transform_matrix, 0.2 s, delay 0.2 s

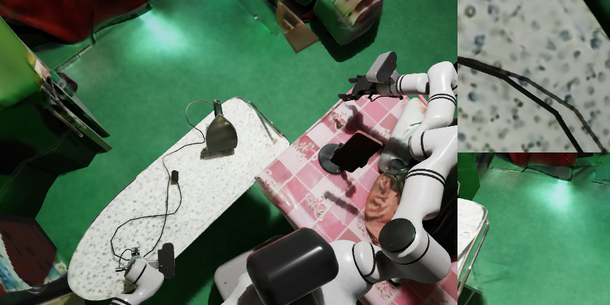R 429 -515 180, 52 25 -82, 48 -88 3, 64. L 256 369 34, 21 24 -95, -92 38 -11, 3. Camera 155 70 1211, 24 -12 -96, -45 -89 0
right matrix: 0.712 0.475 0.517 0.429 0.406 -0.879 0.249 -0.515 0.573 0.033 -0.819 0.180; gripper: 0.064
left matrix: -0.334 -0.918 0.213 0.256 -0.892 0.381 0.244 0.369 -0.305 -0.109 -0.946 0.034; gripper: 0.003

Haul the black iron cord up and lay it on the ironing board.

left matrix: -0.310 -0.928 0.206 0.251 -0.898 0.357 0.258 0.373 -0.313 -0.105 -0.944 0.021; gripper: 0.000
